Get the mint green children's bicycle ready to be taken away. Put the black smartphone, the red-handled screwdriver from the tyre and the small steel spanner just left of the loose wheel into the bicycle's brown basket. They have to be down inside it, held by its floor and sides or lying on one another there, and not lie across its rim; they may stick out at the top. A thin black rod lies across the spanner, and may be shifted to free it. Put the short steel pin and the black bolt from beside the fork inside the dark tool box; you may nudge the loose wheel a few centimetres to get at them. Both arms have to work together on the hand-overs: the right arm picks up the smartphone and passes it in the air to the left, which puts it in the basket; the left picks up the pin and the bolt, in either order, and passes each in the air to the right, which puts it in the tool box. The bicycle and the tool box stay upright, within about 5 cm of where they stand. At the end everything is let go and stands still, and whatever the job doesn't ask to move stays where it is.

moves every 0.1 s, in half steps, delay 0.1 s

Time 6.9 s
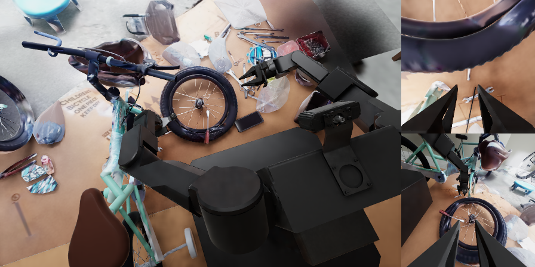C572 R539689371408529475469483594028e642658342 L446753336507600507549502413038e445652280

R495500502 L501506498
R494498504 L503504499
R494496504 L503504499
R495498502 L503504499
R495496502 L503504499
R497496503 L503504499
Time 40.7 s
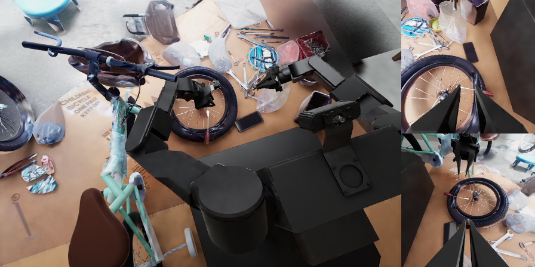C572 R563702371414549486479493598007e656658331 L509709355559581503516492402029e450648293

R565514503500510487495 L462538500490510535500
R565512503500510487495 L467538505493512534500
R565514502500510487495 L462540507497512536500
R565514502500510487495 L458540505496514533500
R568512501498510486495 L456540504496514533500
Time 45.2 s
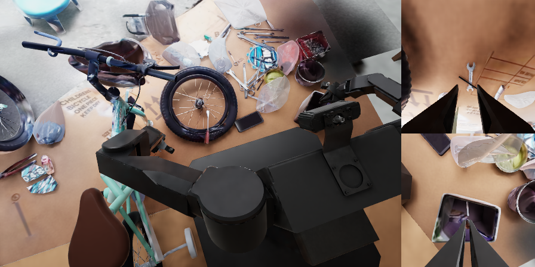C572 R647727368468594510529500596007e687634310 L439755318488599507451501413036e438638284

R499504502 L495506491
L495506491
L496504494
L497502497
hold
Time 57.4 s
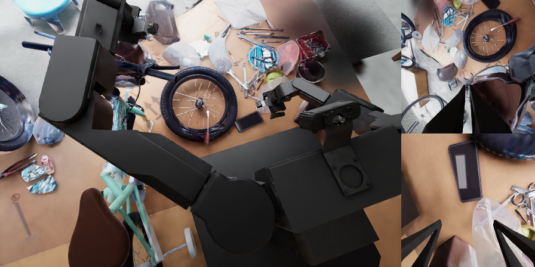C572 R584741361493600497474501597097e648666328 L447637380526591533476539411008e438582294

R470510493501494498500 L451516510484480501493
R469508490501494498500 L455522508486480502493
R468510492501492498500 L452532504483478503493
R469510490501492498500 L454538503483480503493
R468510492501494498500 L462544500486484502493
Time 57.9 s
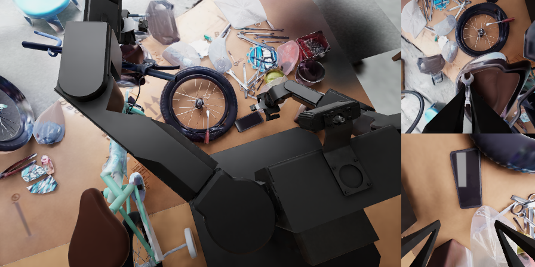C572 R578743359496600497468501595100e643668330 L437645382520596521491524403008e445582304

R471510491503494499500 L464560492483486503493
R471512491501494498500 L461570489483484503493
R476508489 L472546494488488503493
R473510492501494498500 L478540494493492501493e525522527
R473512492503492499500 L479540493495494502493
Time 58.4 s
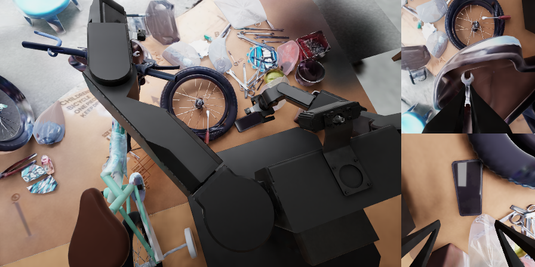C572 R573746358498600499464501593100e638670330 L430659380517598511499511401008e452589313

R470512488501494498500 L481540489494494499493
R480506491 L488530492494496499493
R479512493500496500500 L491522496
R480516495503494499500 L492514498499498502493
R476518491 L493514497
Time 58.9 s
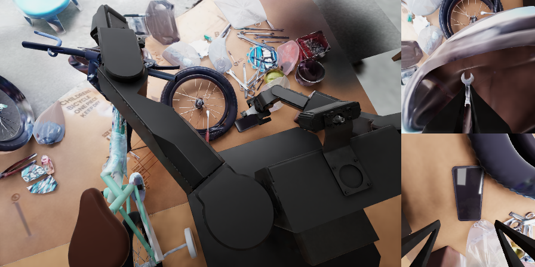C572 R569749356500600500460500592100e633671331 L428667379517598507502507400008e456594317

R480510491 L495514497
R489510495500498500500 L498510499498500499493
R494514499 L497506501
R495516497 L496508500
R491514496 L495510497498498499493
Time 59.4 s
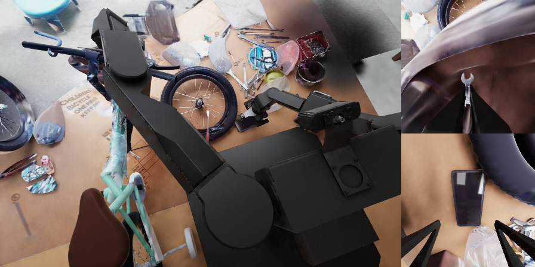C572 R567752355500600500459500591100e631672331 L428670378517598506502506400008e457596319

R490514498 L495510496
R492512498 L495510497
R493506497
R493502497
R492500498
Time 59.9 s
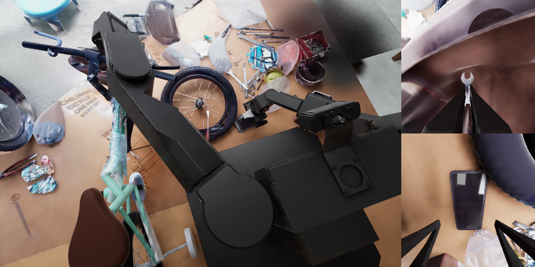C572 R567754355500600500459500591100e629672331 L427672378517598505503505400008e458597319

R493500497
R492500498
R492500498
R493500497
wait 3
L500500500500500500514
L500500500500500500509
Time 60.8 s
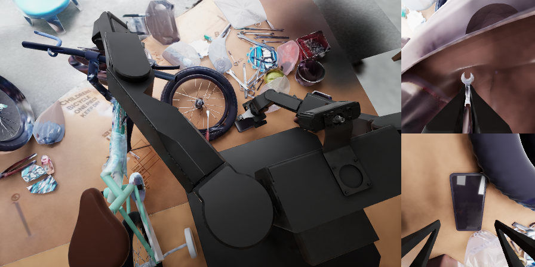C572 R566754355500600500458500591100e629673331 L427672378517598505503505400009e458597319

L500500500500500500506
hold
hold
hold
R500514500500498500500 L503484503
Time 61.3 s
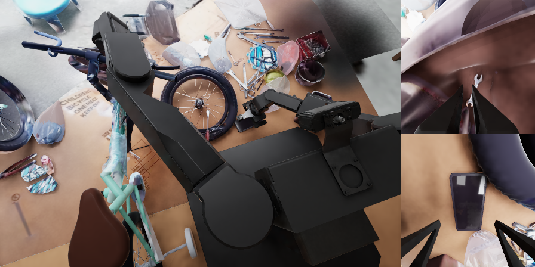C572 R566754355500600500458500591100e628673331 L427672378517598505503505400016e458597319

R499530502 L506470507504502502500
R502542501 L509450513508502502500
R505542504 L517430516511504496500
R506534505 L510420520512504499500
R508526506 L513428519512504499500
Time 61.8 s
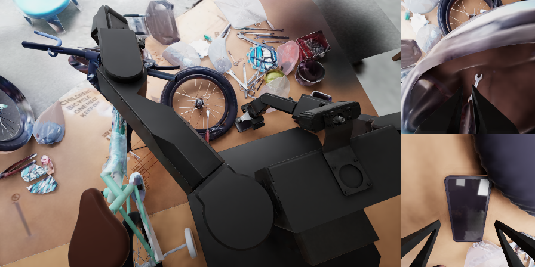C572 R565763355499600500457500590100e624673332 L428663379516598508501508400016e455591316

R506518505 L517434516510504498500
R506512505 L516434514510502498500
R504510506 L513434515511502501500
R502508505 L512440512510504498500
R502504505 L509452509508502497500
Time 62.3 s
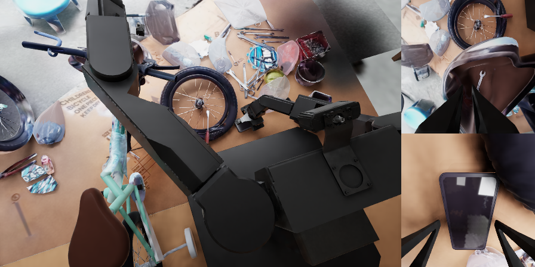C572 R566767355500600499458500591100e622673332 L432650382516598514499515401016e453583313

R502502505 L504468506
R502502505 L505472504504502500500
R502502505 L504470506
R502502505 L504466506504500500500
R502502505 L499468506506500501500
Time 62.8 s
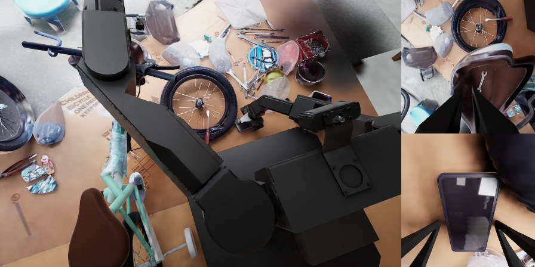C572 R566767355500600499458500591100e621673333 L432646383517597516498516401016e453581312

R500502504 L504470506
R499502502 L506470505
R501504503 L502470505
L501476503
L497484501
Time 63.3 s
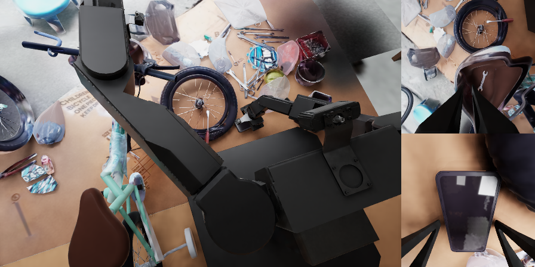C572 R566767355500600500457500590100e621673333 L433643384518597518498518402016e453579311

L499486502
L501488503
L499488502
L499486502
L499488502
L499494502
hold
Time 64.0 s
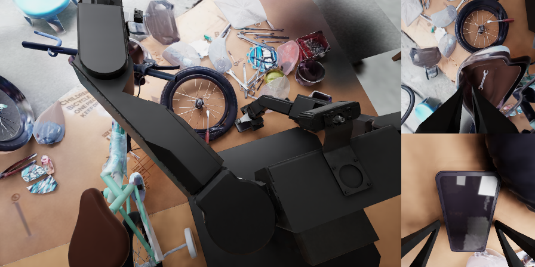C572 R566767355500600500457500590100e621673333 L433641384517597519498519402016e453578311

hold
hold
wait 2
R501504503500500500460
R501504503500500500460
R503502499499500497460
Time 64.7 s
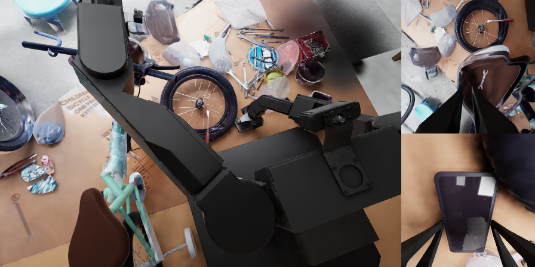C572 R565767356499600500457500590077e621673333 L433641384517597518498519402016e453578311

R503504497499500497460
R501504498500500500460
R503502497498500499460
R509492489 L509498500505506503500
R515482481 L517494501509512504500
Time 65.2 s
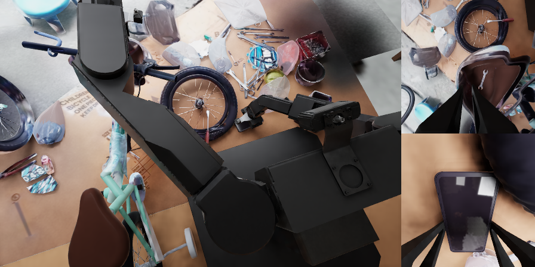C572 R566767356501600500457500590077e623673332 L432642384512597519497519402016e452578309

R517460468 L542486500512520499500
R524442458499500506490 L538480498512522503500
R507426481500490515490 L544476500513522501504
R484416506501482522490 L541478501514520502500
R471416524503484523490 L537482502512518499500
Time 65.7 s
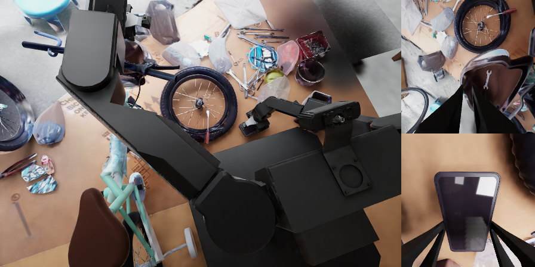C572 R570757347499600497451503587077e632673330 L440640384512596525481527406019e446577303

R462418544503484523490 L532484497511516501500
R460424559504482524490 L529484498512514503500
R460428563505482522490 L537482497511516501500
R467432557505482518490 L535486496511516501505e486492478
R467436548503484517490 L535486496511516501505
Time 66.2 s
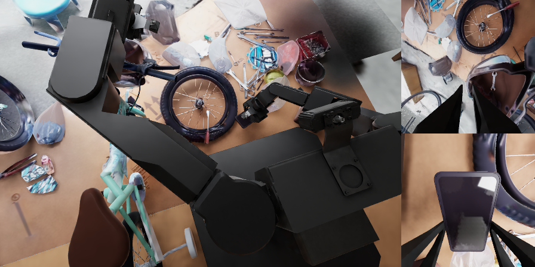C572 R560742357481598493439494579076e633666338 L448638385514594531469534411021e443578299

R466436550505484518490 L526484492511514505500
R477452540505490513490 L517490492507508503500
R480450539504492511490 L523492493506510501500
R475444535500490513490 L530490496510512502500
R468434549503490517490 L534490494510514502500
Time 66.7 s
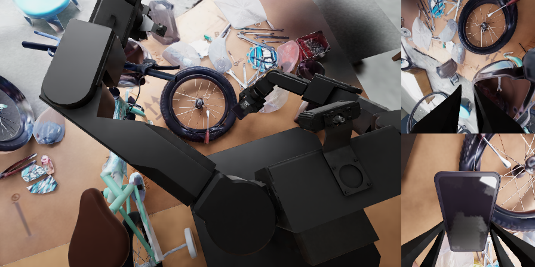C572 R552731363470595488432487572076e630659345 L452636384511593536459537417023e441577296

R475446544505494513490 L528490493507512499500
R479450536502496510490 L525492494509510500500
R473448529499494513490 L528492493510510502500
R469436543502494514490 L535490490511514501500
R472444538503496512490 L530494492507512499500
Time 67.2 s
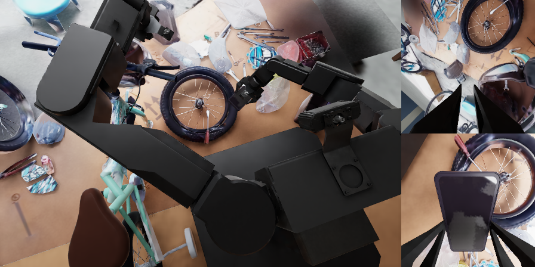C572 R545719372459590486430479568076e627652352 L459634384512590542450542424023e439578293

R470446528501496512490 L528498491506510501506
R464444521497496512490 L528498491510510502506
R457430531498494514490e479456530 L536500488511514501500
R464440530500496513490e486458526 L528502487505510498500
R470442528501498512490 L527502488504510500500
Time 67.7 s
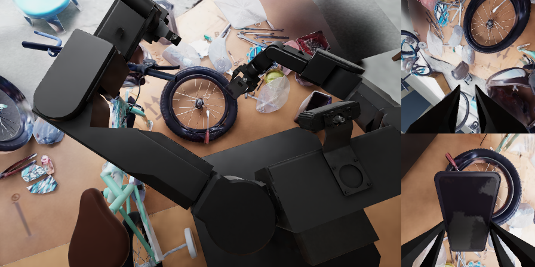C572 R538707379452586484430473566076e623645357 L465634383513588546443545432027e437579291

R465442519495498515490 L531498490510510502500
R455432521494498517490 L537498486512512503500
R461440522499498513490 L531502486504510500500
R463440518497498512490 L530500487504510500500
R460436519495498515490 L532498488510510502500
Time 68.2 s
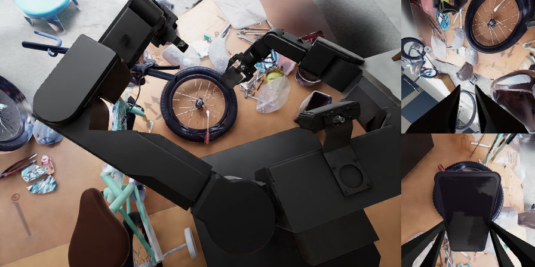C572 R530696382444581479432470567076e619638361 L471633382514585551436547439027e436580290

R453424527496498518490 L540500485513514501500
R461438522499498513490 L529502485507510499500
R462442520499500513490 L525502485506508501500
R459440518495500515490 L530498487510510502500
R452428522496498518490e471456515 L539500483510514502500
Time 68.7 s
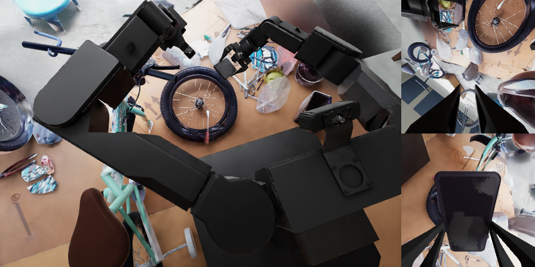C572 R522685386437573474434467568077e613632364 L478633380516581556430549448027e435582290

R461436522500498515490e478458514 L529502485506510501500
R466440517499498513490 L526500486510508502500
R458446514495500515490 L528498487512508503500
R449438516494500517490 L535502481510512502500
R457442513498498514490 L526500486510510502500
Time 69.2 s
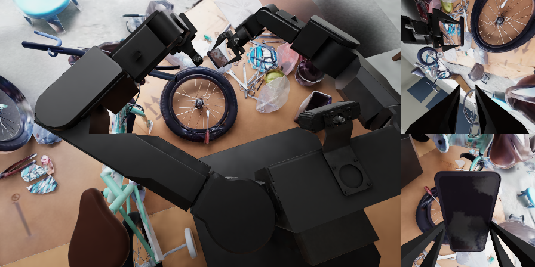C572 R511672390428563471439461569077e606625366 L486634377518578560425551458027e435583289

R465450515501498512490 L521500488507508503500
R474462512499500511490 L518498489507506503500
R475466511498500510490 L518498489508506502500
R475464506498498510490 L518500489506506501500
R478466510501500507490 L513500491504504500500
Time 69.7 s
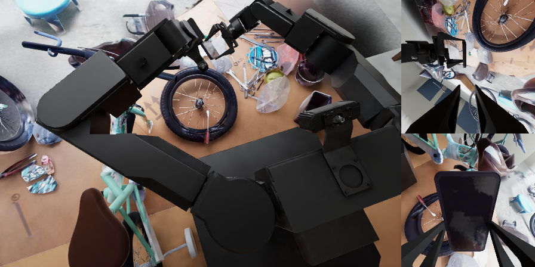C572 R504665392423556469442458570077e600621367 L491635375519575563421550464027e435584289

R481470507502500505490 L510496493504504500500
R485474504501500507490 L509496495
R485472504501498507490 L509496495504502500500
R486472502501498507490 L510498493504504500500
R484470506 L512500492
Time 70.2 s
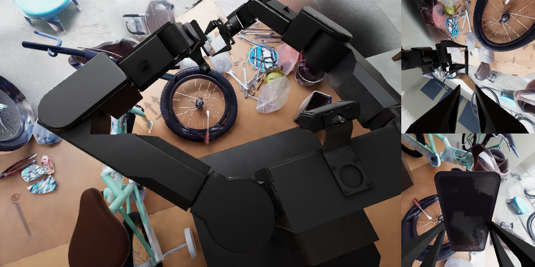C572 R501662394421553469443456570077e597619367 L493635375520574565420551467027e434585289

R487474500 L507498494
R491478500 L504500495
R494480499 L504498495
R496482500 L504498495
R496482500 L504498495
R496482500 L504498495
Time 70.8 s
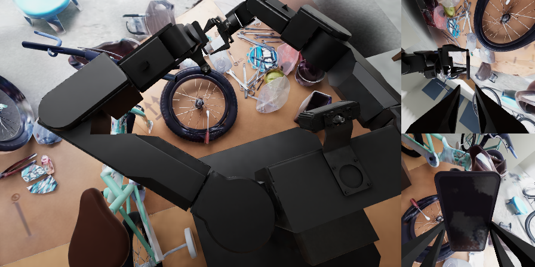C572 R500661394421553469443456570077e596618367 L494635374521573565420551468027e434585289

R496484498
R496490498
R498494499
R498494499
R498496499
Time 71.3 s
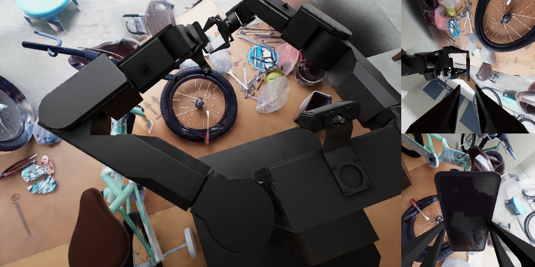C572 R500660394421553469443456570077e596617367 L494634374521573565420551468027e434586290

R498496499
R498496499
R498496499
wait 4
L507518514
L512536526500502500500
L514546533
L514542533
L509534528
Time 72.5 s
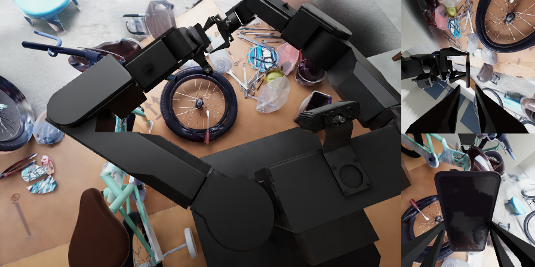C572 R500659394421553469444455569077e596617367 L496640378523572565420552470027e436589293

L501522518
L501520516
L503520517
L505524518
L503522512
